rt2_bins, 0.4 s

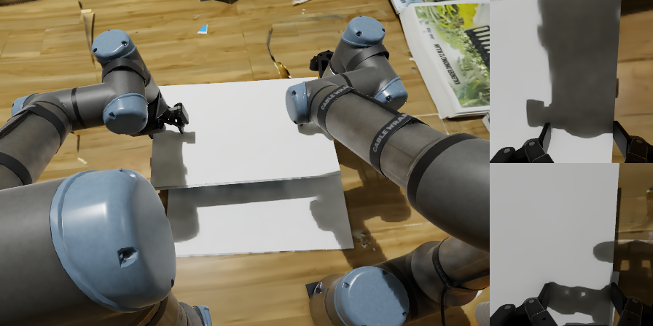R 463 -313 93, 1 12 -99, -11 -99 -12, 80. L 510 90 95, -2 -13 -99, 11 99 -13, 80. Camera 0 -7 852, 45 -11 -89, -21 -98 1

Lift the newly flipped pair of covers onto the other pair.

0 111 127 121 128 128 127 23 113 128 120 129 128 126 22
